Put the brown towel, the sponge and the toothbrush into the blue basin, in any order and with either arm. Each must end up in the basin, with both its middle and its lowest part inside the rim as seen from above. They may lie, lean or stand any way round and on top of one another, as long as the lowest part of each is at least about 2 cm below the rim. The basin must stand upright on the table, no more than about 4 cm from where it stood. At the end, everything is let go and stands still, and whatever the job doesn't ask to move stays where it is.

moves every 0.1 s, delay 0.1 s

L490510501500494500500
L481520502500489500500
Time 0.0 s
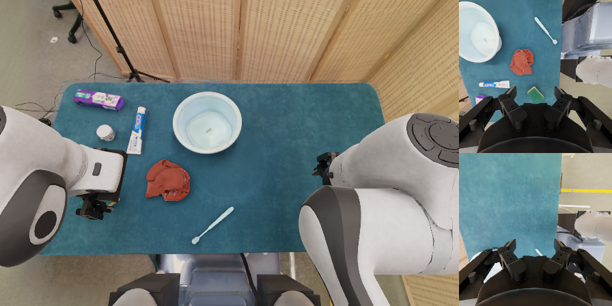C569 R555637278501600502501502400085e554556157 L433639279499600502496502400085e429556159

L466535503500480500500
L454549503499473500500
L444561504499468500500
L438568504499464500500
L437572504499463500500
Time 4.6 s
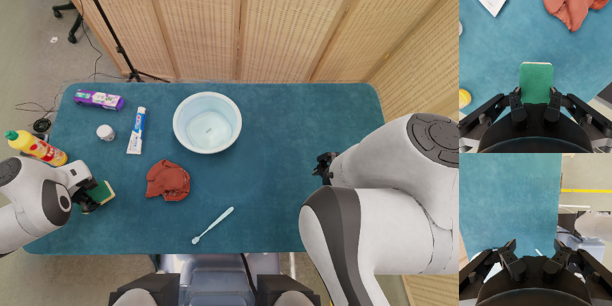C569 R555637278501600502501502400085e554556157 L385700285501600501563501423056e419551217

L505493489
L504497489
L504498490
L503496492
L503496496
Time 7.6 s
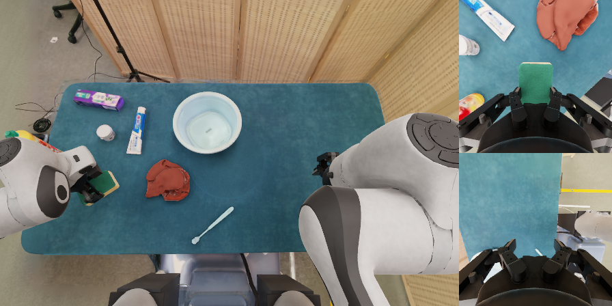C569 R555637278501600502501502400085e554556157 L395686291501600500563500422056e424548208

L568461545
L573475549
L575487552
L575497555498498499490
L574503558497498498490
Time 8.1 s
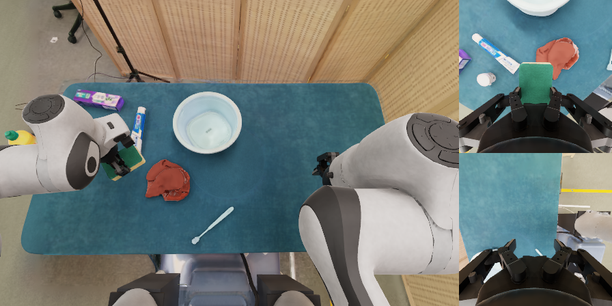C569 R555637278501600502501502400085e554556157 L421673309499600502562503421056e429548208

L573505560497498498490
L572505561497499499490
L572504562497499500490
L572503563
L572503564
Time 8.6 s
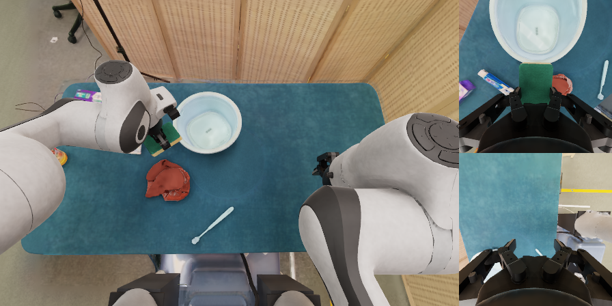C569 R555637278501600502501502400085e554556157 L449674330500600502563501422056e432553226

L572504564
L569516562
L567528561
L551548548
L537563538
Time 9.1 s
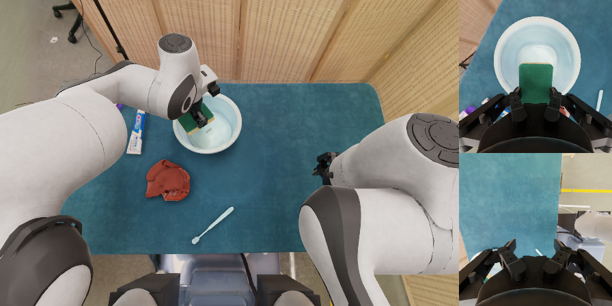C569 R555637278501600502501502400085e554556157 L475678350500600502562501422056e438565246

L519567524
L508564518
L502552514
L501541511
L502527510
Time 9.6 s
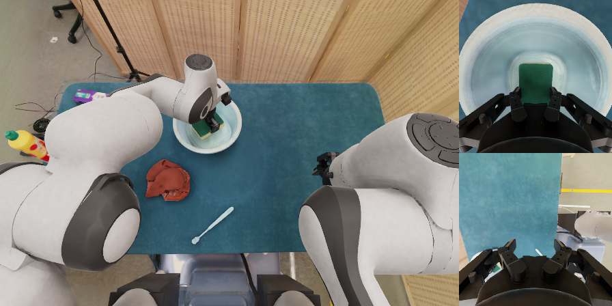C569 R555637278501600502501502400085e554556157 L481703355500600498563498422056e443581260

L503517509
L503505504503500499529
L501496500503500499529
L501494499502500499529
L500494498502500500522
